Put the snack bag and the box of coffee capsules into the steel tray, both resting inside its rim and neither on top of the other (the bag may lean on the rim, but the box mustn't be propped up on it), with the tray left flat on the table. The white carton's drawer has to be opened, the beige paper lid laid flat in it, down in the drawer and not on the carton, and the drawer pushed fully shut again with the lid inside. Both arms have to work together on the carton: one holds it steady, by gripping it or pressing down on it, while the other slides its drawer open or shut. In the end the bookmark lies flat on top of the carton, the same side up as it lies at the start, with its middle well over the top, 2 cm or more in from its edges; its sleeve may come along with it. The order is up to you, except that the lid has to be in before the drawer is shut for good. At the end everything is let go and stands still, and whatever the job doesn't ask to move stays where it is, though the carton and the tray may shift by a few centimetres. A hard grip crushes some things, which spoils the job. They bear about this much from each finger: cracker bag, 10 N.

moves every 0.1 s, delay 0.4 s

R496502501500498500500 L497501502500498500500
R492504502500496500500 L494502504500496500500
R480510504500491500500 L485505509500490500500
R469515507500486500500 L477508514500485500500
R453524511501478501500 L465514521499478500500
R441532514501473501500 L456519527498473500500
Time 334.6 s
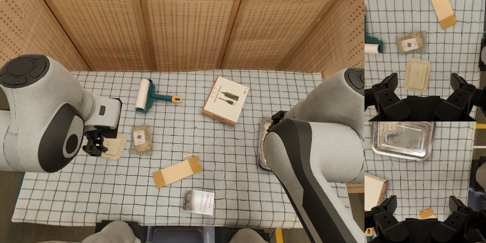C569 R567649291500600497495497400085e561563174 L443647297501600502495502400085e436564178

R429540516501467501500 L445523534497466500500
R421546517500463501500 L437526540497461500500
R416549518500461502500 L431529545497457500500
R414550519499460502500 L428530547496455500500
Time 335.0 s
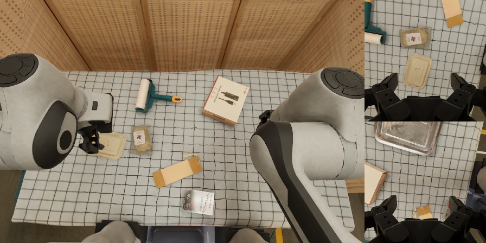C569 R556653293501600497513497401085e563561178 L436649301502600504513503401085e438562182

R414549521499459502500 L428531548496455500500
R414547524499459502500 L429531548496455500500
R412547526499459502500 L435529545496459500500
R412547527499459502500 L440528542496462500500
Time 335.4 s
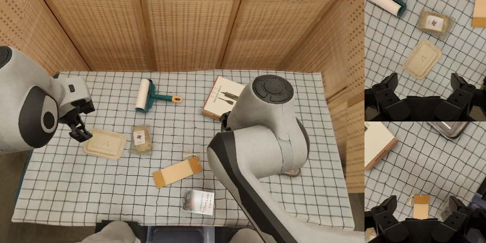C569 R533665297502600499549498413085e563557192 L418655311501600504551503414085e439558197

R412548527499459501500 L451524536497468500500
R412549528499459500500 L459520532497473500500
R412549528500459500500 L471515524498481500500
R411550529500459501500 L479511519498486500500
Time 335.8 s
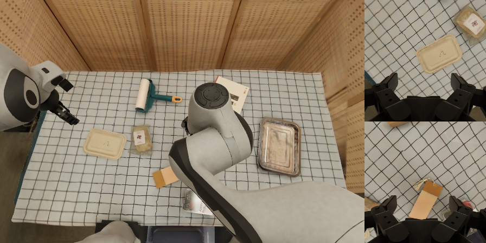C569 R508677302501600499580499440085e557556211 L399662322501600502582500443085e436556215

R416547527500461501500 L487508513499491500500
R421545526500464501500 L493505509499494500500
R433538524500470501500 L496504505500497500500
R443533522500474501500 L497504503
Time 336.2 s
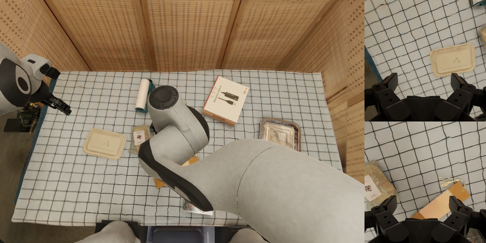C569 R483689307502600500597498477085e546561232 L389667329500600500593500462085e432556227

R459524518500481501500 L497504503
R471517514500486501500 L497504503
R483510509500492500500 L498504503
R491505506500495500500 L498503502
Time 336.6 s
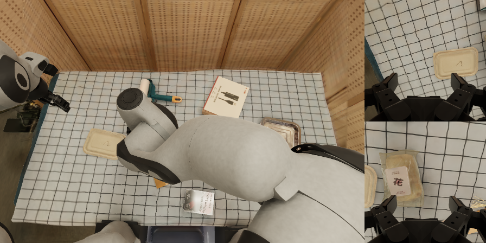C569 R463700312501600500600499510085e537570247 L388667331500600500594500465085e431557230

R496502503501497499500 L499502502
R498501502
hold
hold
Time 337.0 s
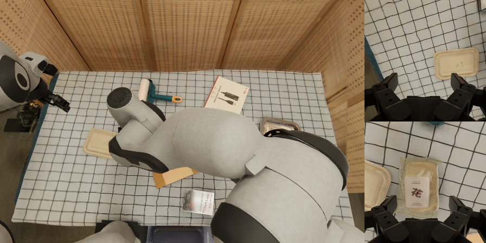C569 R456705315499600500598501519085e533576253 L387668331500600500594500466085e431557230

hold
hold
R500505501
R500508501
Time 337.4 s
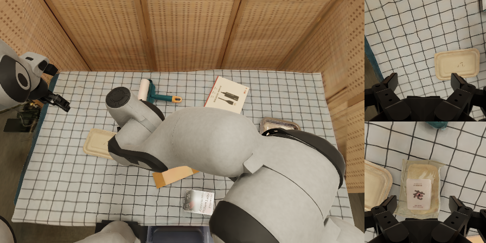C569 R455704315500600500598500521085e532576253 L387668331500600500594500467085e430557231

R500516501
R500523501
R499529502
R498532503
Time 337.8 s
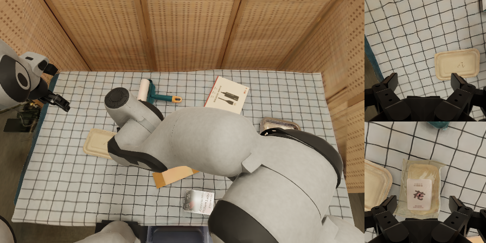C569 R455705315501600500598499522085e532577254 L387668331500600500594500467085e430557231

R497528504
R496523504
R496516504502502502500
R496512504502502502500
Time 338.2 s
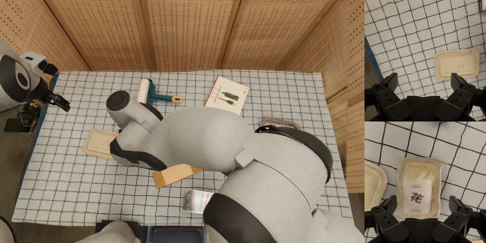C569 R456712315502600499597498523085e530580256 L387668332500600500594500467085e430557231

R496507504502502502500
R497503504502502502500
R497501504502502502500
R497500504502502502500
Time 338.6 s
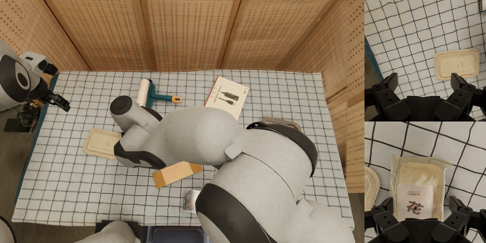C569 R456718315502600498597498523085e528583259 L387668332500600500594500467085e430557231

R497500504502502502476
R498501503502502502476
R499501502502502502480
R500501501501501501490
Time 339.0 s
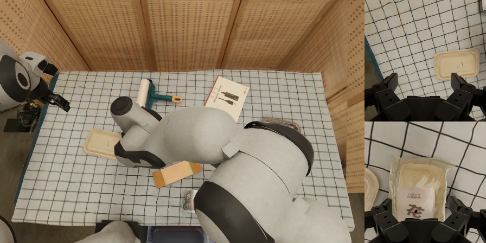C569 R456719315502600498597498523085e528584260 L387668332500600500594500467085e430557231

hold
R501501498
R501501498
R502501498
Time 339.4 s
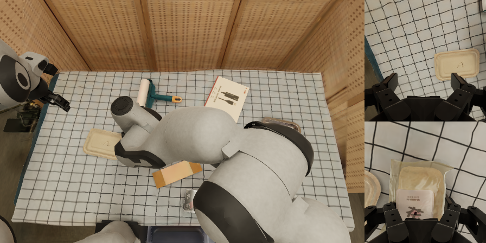C569 R455719316501600500598499522061e528584260 L387668332500600500594500467085e430557231

R502501498
R502501498
R502500498
R502500498
R502500498
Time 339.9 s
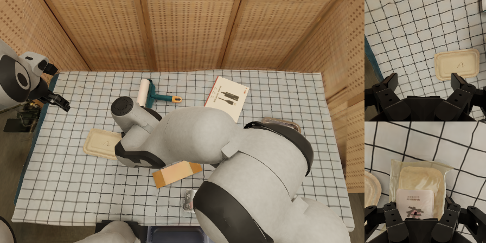C569 R455719316500600500598500522061e528584260 L387668332500600500594500467085e430557231

R502500498
R502500498
R502500498
R501500499
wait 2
R501494499
R501490499
R501475499
R501461500
R508447501
R515437501
R527445500
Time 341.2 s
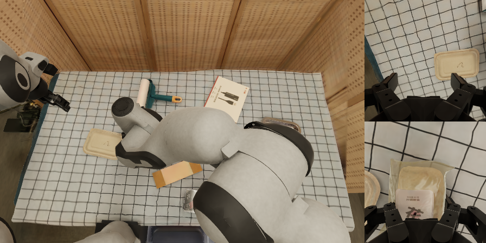C569 R456719315500600500598500522061e528583259 L387668331500600500594500467085e431557231

R537456499
R536472497
R530483496
R517488496
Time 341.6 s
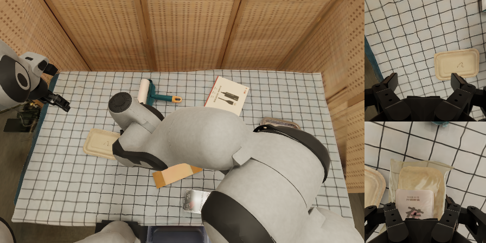C569 R458708316501600502598499521061e532578255 L387668331500600500594500467085e431557231

R505490496
R497489498
R494489499499499503500
R494488501499499503500
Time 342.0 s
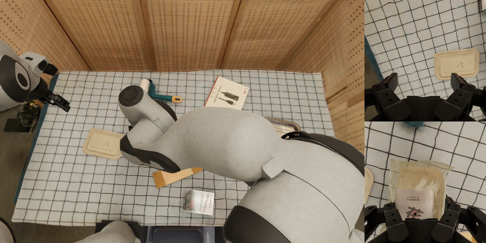C569 R468703316503600501598497521061e537572251 L387668331500600500594500467085e431557231

R495488502
R497489502
R498492502
R499496501
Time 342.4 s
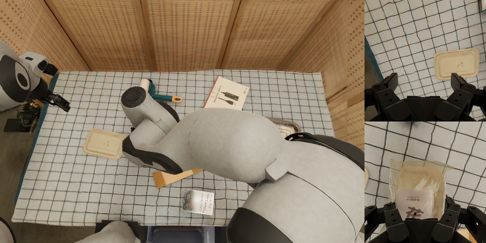C569 R469703315502600500598498521061e538572250 L387668331500600500594500467085e431557231

hold
R501502499
R501502499
R501502499
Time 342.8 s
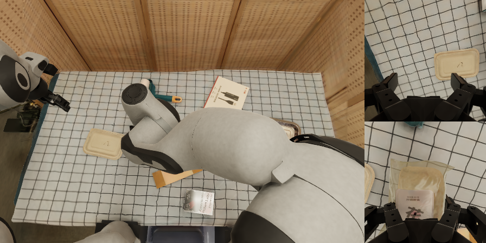C569 R468700316500600501598500522061e539571249 L387668331500600500594500467085e431557231

R500502500
hold
hold
hold
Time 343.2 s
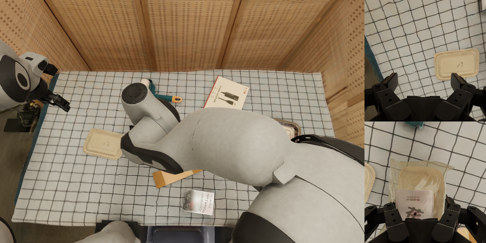C569 R468700316500600500598500522061e539571249 L387668331500600500594500467085e431557231

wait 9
R504500501501502500500
R509500501501504500500
R524500501501509500500
R538500501501514500500
R560499500501521500500
R576497499502526500500
R592494497503531500500
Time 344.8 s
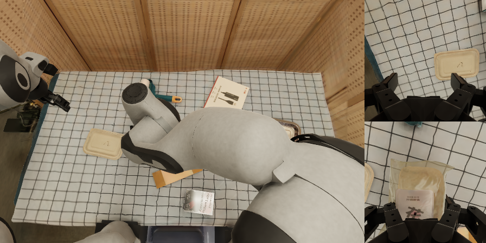C569 R469701316500600499598500520061e540570249 L387668331500600500594500467085e431557231

R600492494503534500500
R604490492503535500500
R604490491504536500500
R603490490504537500500
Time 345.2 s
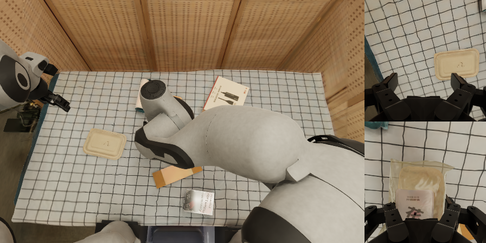C569 R486703319501600497600499498061e544568247 L387668331500600500594500467085e431557231

R601491490504537500500
R600492490504537500500
R598492491504537500500
R597493492503537500500
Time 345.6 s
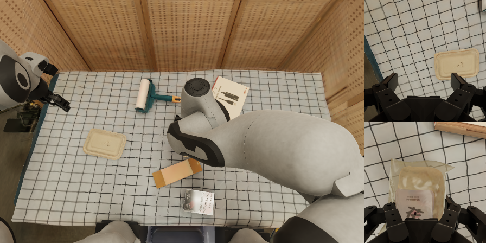C569 R517702320501600497593498464061e552563241 L387668331500600500594500467085e431557231

R595493493503537500500
R594494494503536500500
R593494495503536499500
R592495496503536499500
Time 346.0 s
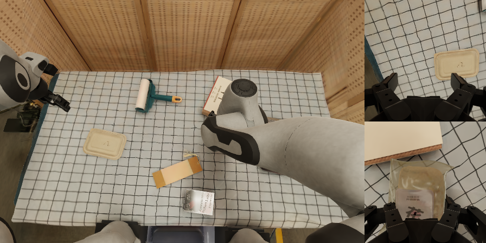C569 R548702319501600497574497433061e560560236 L387668331500600500594500467085e431557231

R591495497503536499500
R582497501503534499500
R574500504503532499500
R556506505502527500500
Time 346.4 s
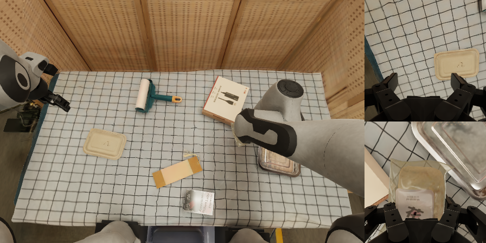C569 R578701318500600497545497411061e566560235 L387668331500600500594500467085e431557231

R541512505501523500500
R530523506500515500500
R525532506500509499500
R518539506501505499500
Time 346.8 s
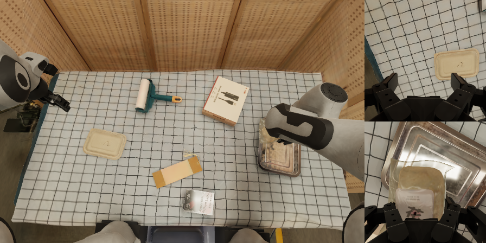C569 R603700317500600499515499401061e571561236 L387668331500600500594500467085e431557231

R512543505501503498500
R507537505
R503529505
R502520506
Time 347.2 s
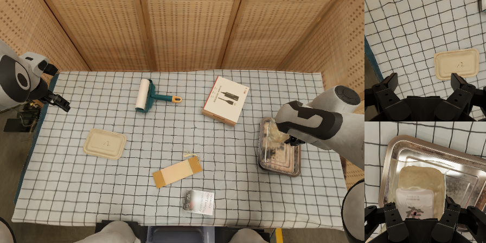C569 R611706318499600498503498400061e574564242 L387668331500600500594500467085e431557231

R502513506
R503507505
R503503504
R503501504
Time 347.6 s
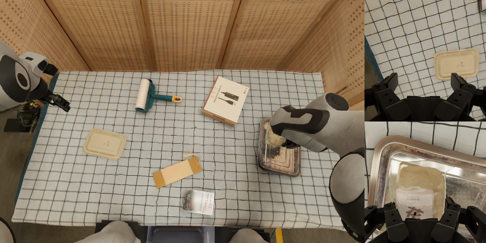C569 R612716317500600497501497400061e576568250 L387668331500600500594500467085e431557231

R503500504
R502500503502500500524
R501500501501500500524
R500501500501500500520
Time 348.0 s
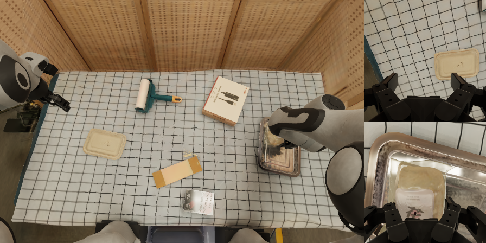C569 R612718318500600498501498400061e577569252 L387668331500600500594500467085e431557231

R500501499500500500511
hold
R499501498
hold
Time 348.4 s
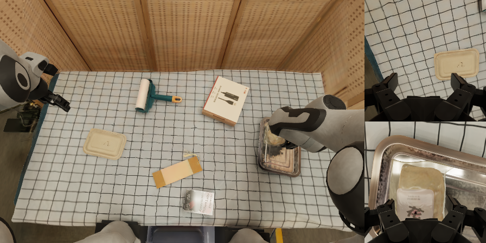C569 R613718319500600500501500400083e577570252 L387668331500600500594500467085e431557231

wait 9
R499494499
R499488499
R499472499
R499456499
R492439494
R486429489
R468436478497501498500
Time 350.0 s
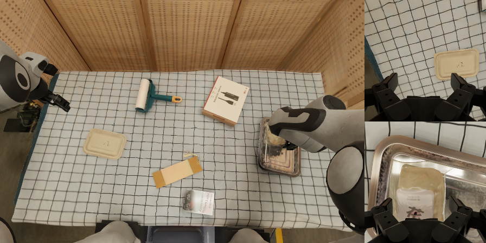C569 R613718319500600500501500400085e576568250 L387668331500600500594500467085e431557231

R452447467496502496500
R433465454494503494500
R421478446494503493500
R414486442494504493500
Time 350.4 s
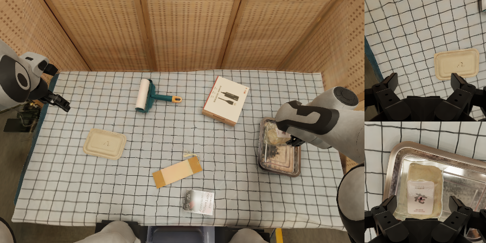C569 R611702320500600500502500400085e574563240 L387668331500600500594500467085e431557231

R414488441494504492500
R417487441494504492500
R421486442495504491500
R424485442495504490500
